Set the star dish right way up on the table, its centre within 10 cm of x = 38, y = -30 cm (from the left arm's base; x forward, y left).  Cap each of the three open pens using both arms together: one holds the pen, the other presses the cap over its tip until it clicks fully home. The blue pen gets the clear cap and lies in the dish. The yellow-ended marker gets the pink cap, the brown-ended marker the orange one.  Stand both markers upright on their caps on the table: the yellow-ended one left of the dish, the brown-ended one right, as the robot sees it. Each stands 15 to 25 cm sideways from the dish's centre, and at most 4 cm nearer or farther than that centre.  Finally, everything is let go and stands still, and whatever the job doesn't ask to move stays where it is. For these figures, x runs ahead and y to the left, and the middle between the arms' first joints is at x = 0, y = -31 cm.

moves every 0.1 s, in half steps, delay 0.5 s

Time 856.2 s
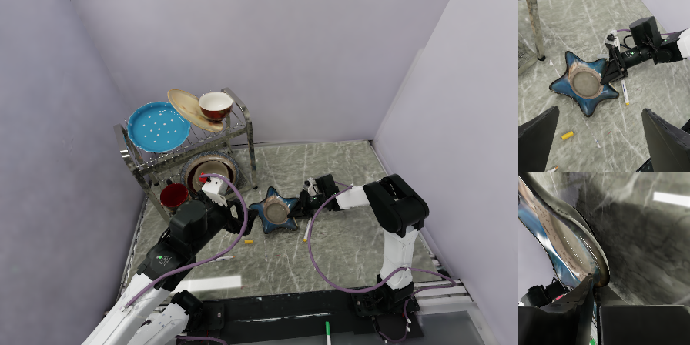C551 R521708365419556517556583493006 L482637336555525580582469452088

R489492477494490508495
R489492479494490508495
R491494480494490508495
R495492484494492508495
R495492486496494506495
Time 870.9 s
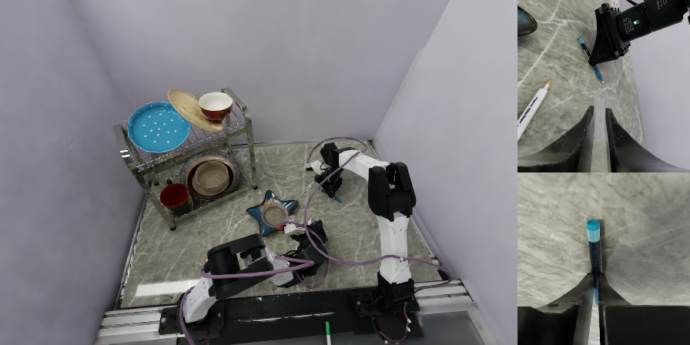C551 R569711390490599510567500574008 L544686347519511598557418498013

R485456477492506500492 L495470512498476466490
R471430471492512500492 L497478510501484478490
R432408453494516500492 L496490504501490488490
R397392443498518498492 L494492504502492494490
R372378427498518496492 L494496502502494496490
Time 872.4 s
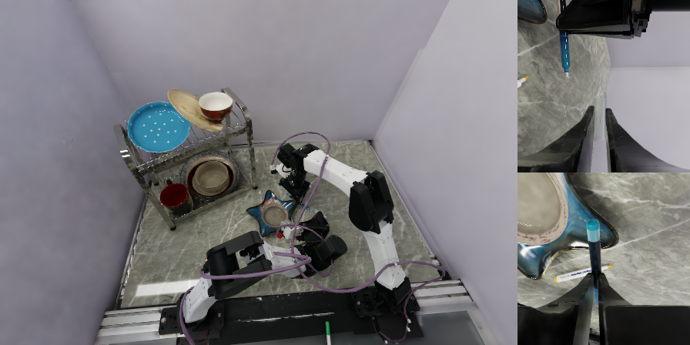C551 R526691371488599505568505573008 L544680352498518598518403518013

R522440497510506499492
R522442497510506497492
R522442497510506497492
R520446497510504499492
R514456499508504500492
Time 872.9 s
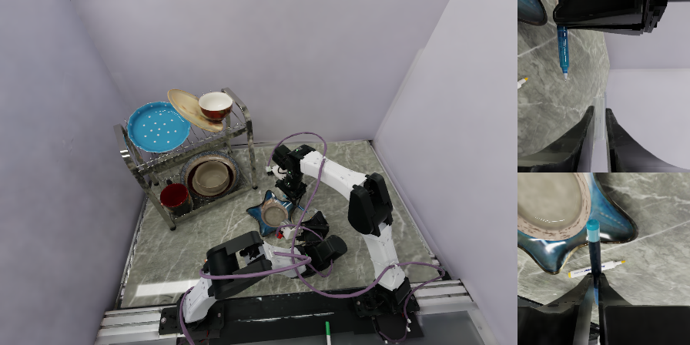C551 R526690369489599504569505572008 L543680352497517598518403518013

R508474500
R504494502
R502508504
R500510504
R496510506
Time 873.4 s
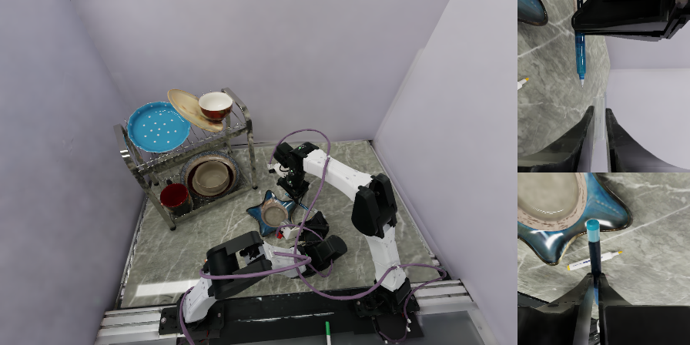C551 R528683368489599509570501571008 L543680352497517598518403518013

R496510504
R494510504
R494508504
R494510504
R496508504
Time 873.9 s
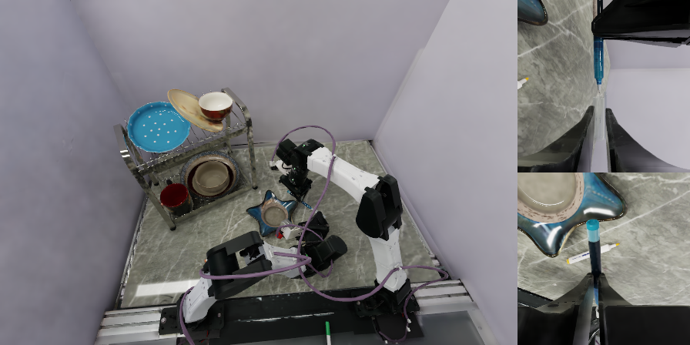C551 R529681368490599510571501570008 L543680352497517598518403518013

R496508502
R496502502
R496500502
R496500502
R496500502
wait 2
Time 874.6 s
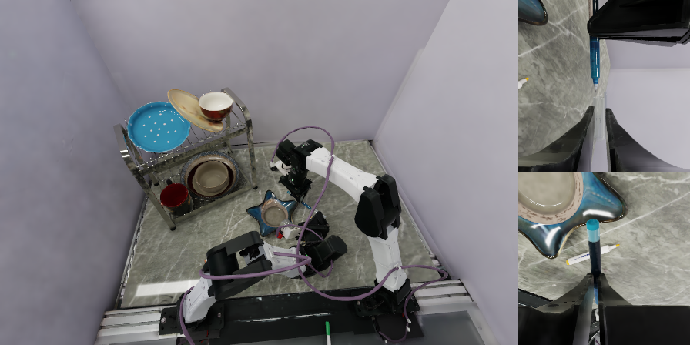C551 R529683368490599509571501570008 L543680352497517598518403518013

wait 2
L498506502500500504490
L496510502500500506490
L496508502500500506490
L496508502
L496508502
L496508502
L496508502
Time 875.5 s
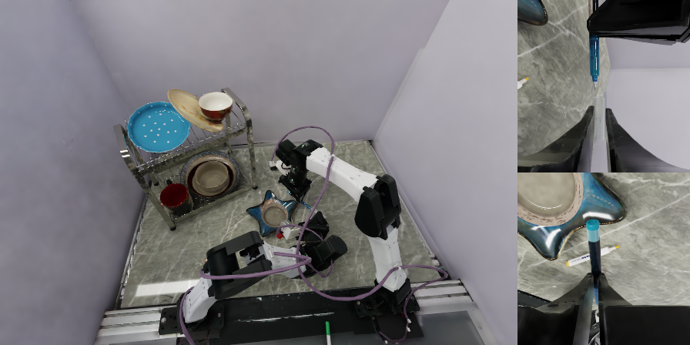C551 R529683368490599509571501570008 L543680352497517598519403518013

L496508502
L496508502
L498508500
L498506500
L498506500
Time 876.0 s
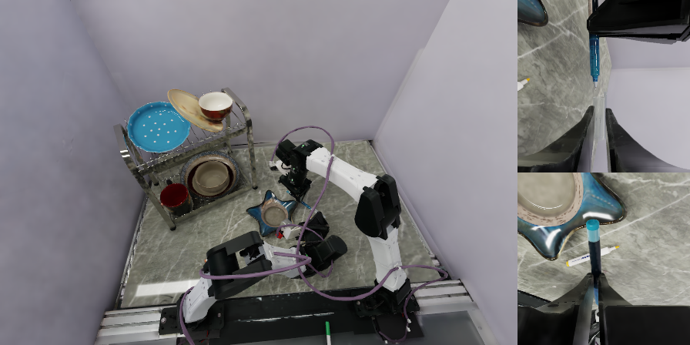C551 R529683368490599509571501570008 L543680352497517598520404518013

L498504500
hold
hold
hold
hold
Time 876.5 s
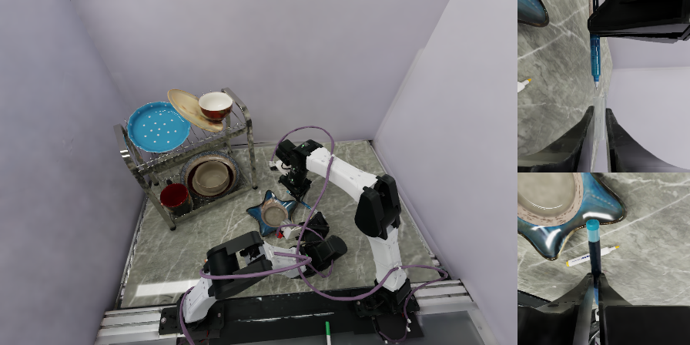C551 R529683368490599509571501570008 L543681352497518598521404518013

hold
L498504500
L498504500
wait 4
L500498502
L502498504
L502498504
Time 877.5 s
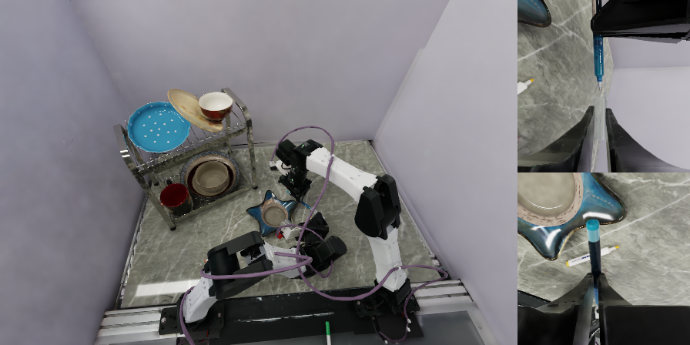C551 R528683368490599509571501570008 L543681352497518598521404518013

L502498504
L500498502
L498498504
L496500504500498500490
L494500506
L494498508
L492498510
L489498513500496502490
L487498515
L487496517500494502490
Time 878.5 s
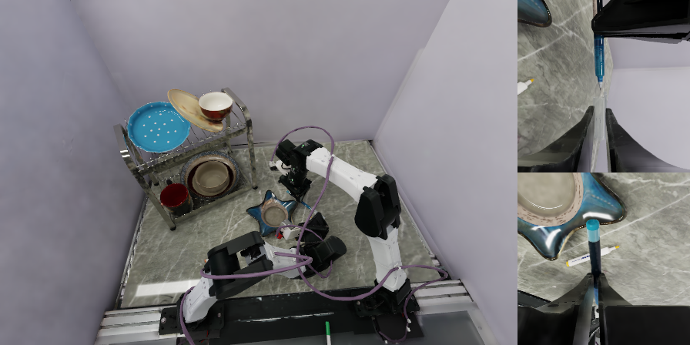C551 R528683368490599509571501570008 L543681352497517598521404518013

L487496517500494502490
L489496513
L491496512
L491496512
L492496510
L492496510
L494496510
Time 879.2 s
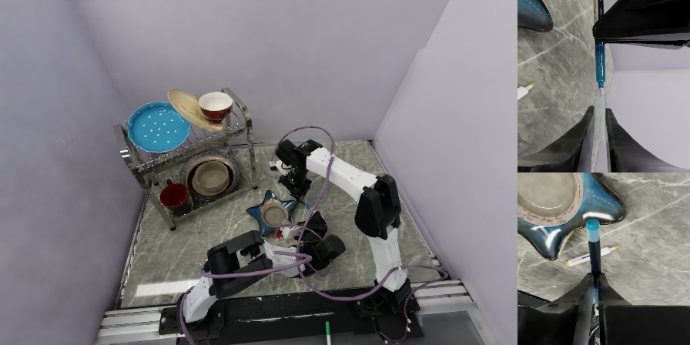C551 R528683368490599509571501570008 L542682353496518598521404518013

L496496506
L498496504
L500496502
L500496502
L500494502
L502494502
L502494502
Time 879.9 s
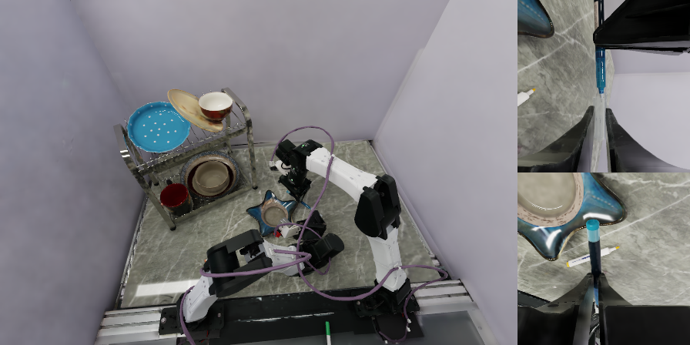C551 R528683368489599509571501570008 L541682354495518598521404518013

L502496502
L502496500
L502496498
L502496498
L500498506496504496490
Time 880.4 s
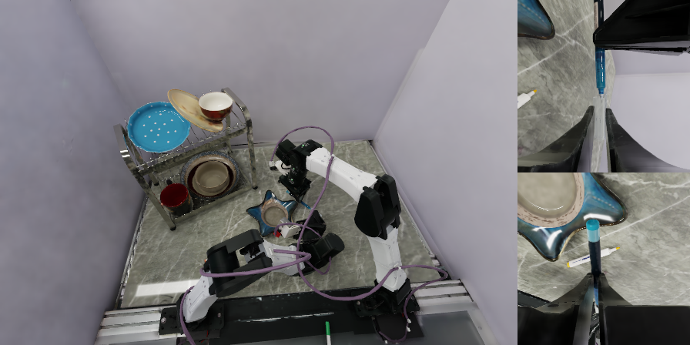C551 R528683368489599509571501571008 L541682354494518598522404519013

L499500512492506494490
L489500517492508494490
L481498519492508494490
R504500494 L477498517494506498490
R505502488494500498492 L475500513496504500490
R509502486494500498492 L480502509
R513502481490500495492 L475500511498500502490
R513504481490500495492 L475500511
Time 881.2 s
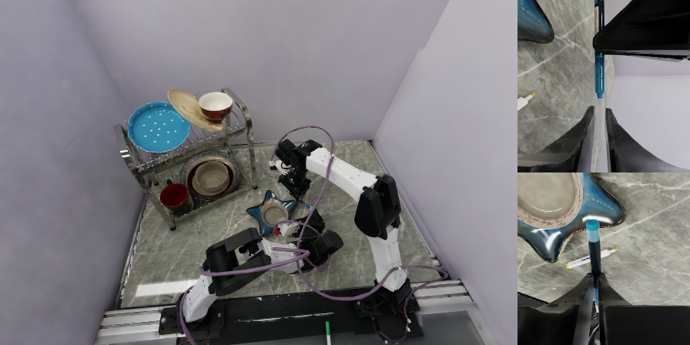C551 R528683369490599511571500571008 L539681357494519598520404520013

R511502481492500496492 L477500511
R511504481490500495492 L478500509
R513504481490500495492 L478500509
R513504481490500495492 L478500509
R513502481490500495492 L478500509
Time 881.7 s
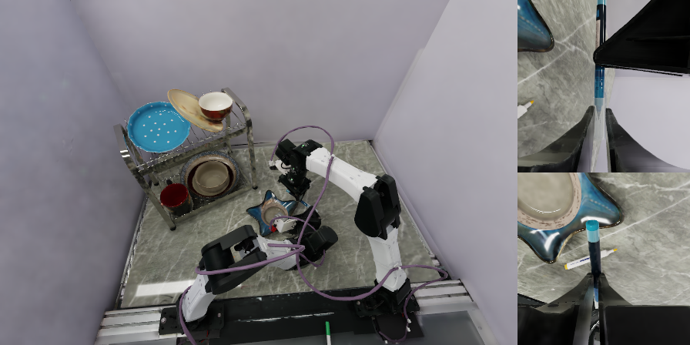C551 R528683369489599511571500571008 L538681358496521598519404521013

R513502481490500495492 L478500509
R513504483492500494492 L480500509
R515504483492500494492 L481500511
R515502485492500492492 L483500511502494502490
R515502485492500492492 L485500511502494500490
R515502483492500492492 L486500509502494500490
R517504483492500492492 L488500507502494500490
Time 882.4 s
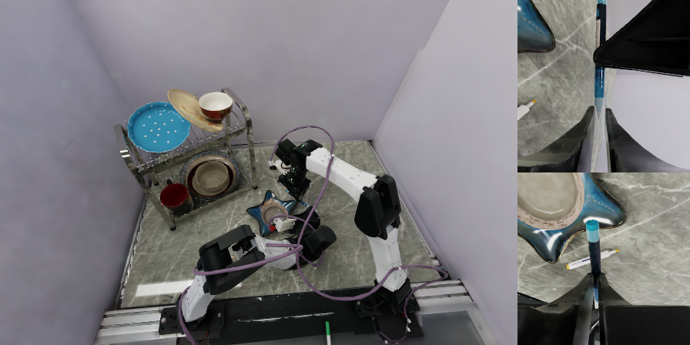C551 R527683369488599510571501571008 L537682358498522597520405522013

R517504481492500492492 L488500507502494500490
R517504481492500492492 L488500507502494502490
R517504481492500492492 L488500507502494502490
R517504481492500492492 L488500505502494502490
R517504481492500492492 L488500505502494502490
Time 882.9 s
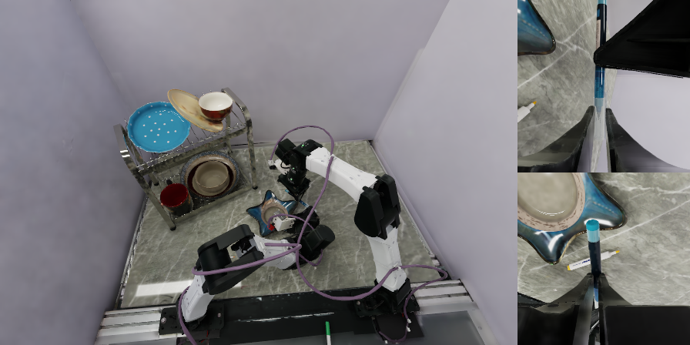C551 R527683369488599511571501571008 L537681358498522597520405522013

R517504481492500492492 L488500505502494500490
R517504481492500492492 L488500505502494502490
R517504481492500492492 L490500505502494502490
R517504483492500492492 L490500505502494502490
R517504481492500492492 L490500505502494502490
R519504481492500492492 L483500511502492502490
R519504479490500492492 L477500515502492504490
R519504479490500492492 L473500519504490504490
R521504477491500490492 L471500523504490504490
R521504477490500492492 L473500521504490504490
R519504479490500492492 L475500517502490504490
R519504479490500492492 L475500517502490504490
R519504477490500492492 L475500517502490504490
R519504477490500492492 L475500517502490504490
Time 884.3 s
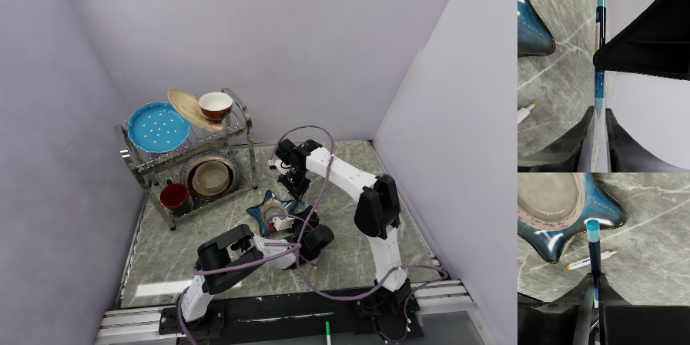C551 R527683369488599510571501571008 L536681359498522598520404522013

R519504477490500492492 L475500517502490504490
R519504477490500492492 L475500517502488504490
R519504477490500492492 L475500517504488504490
R519504477490500492492 L475500517504488504490
R519504477490500492492 L475500517504488504490
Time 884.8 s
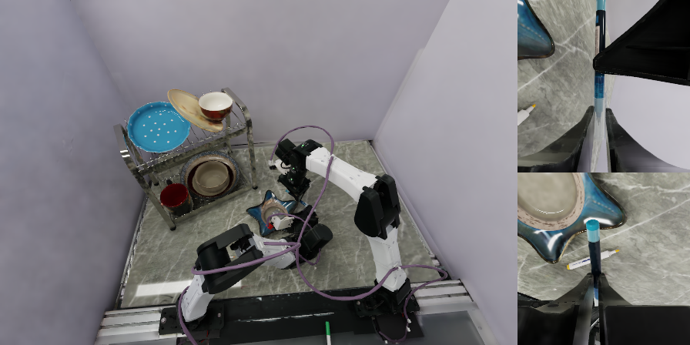C551 R527683369488599510571501571008 L536681359498522598520404522013

R519504477490500492492 L475500517504488504490
R519504477490500492492 L475500517504488504490
R519504477490500492492 L475500517504488504490
R511502487494500496492 L486500509502494502524
R502500496498500498492 L496502502500498500524
L496502502500498502521
R483500523512500509492 L521498483500506500500
R485500521510500506492 L514494469500506500500
R485500521510500506492 L504492458
R482504533510496508492 L477492441495512510500
R482508547512492509492 L454490430493516520500
R457516554515478513492 L413494434488522533500
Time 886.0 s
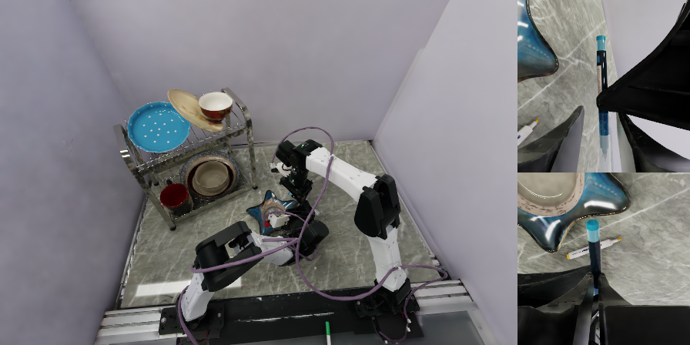C551 R530682366492600506571502571008 L532682362494522597521405522035

R429524560523464519492 L393498442486526541500
R381528556530444532492 L384510448482534547500
R343528546534428540492 L390524450475540551500
R312528535534416546492 L396534451471546553500
R298528530532414550492 L400540449467548556500
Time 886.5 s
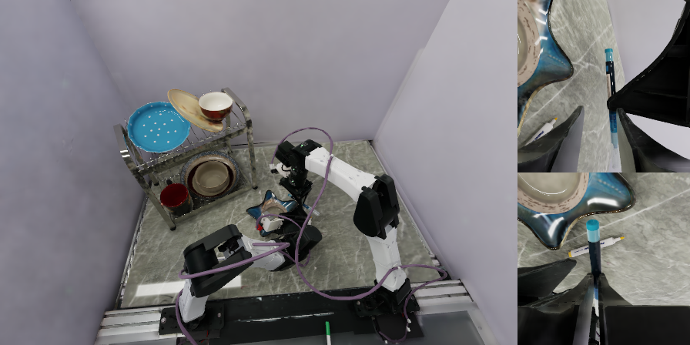C551 R531683364495600500569504572008 L520681357493524597529408525035

R312530543534428550492 L403544445465552556500
R329530551534442550492 L405546441463556556500
R365532557532464544492 L409546439463562554500
R391534561528480539492 L415544440463566552500
R411528558526488535492 L425534446468570548500
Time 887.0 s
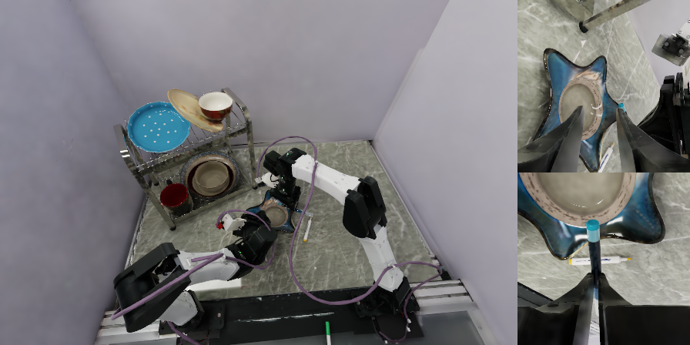C551 R516691361490599496538507592008 L484682352488531594555423533035

R423526552522492533492 L432526453472572547500
R434524545519494529492 L434516465478572545500
R436520541519494529492 L437506475486572543500
R436514543519494529492 L427498486490568548500
R434510543519494529492 L418478498497566550500
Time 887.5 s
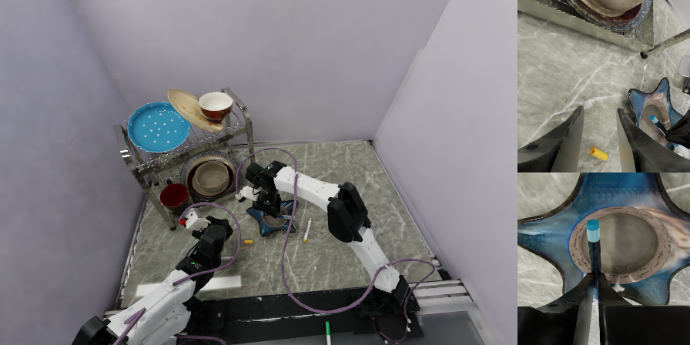C551 R503699360483598496516506598008 L451684346485541590577447537035

R432504545520494531492 L399464513499560552500
R432504545520494531492 L382450528501554554500
R432504545520494531492 L367446551505544550500
R432502545520496531492 L354444573512536549500
R432500547520496531492 L370452612518530539500
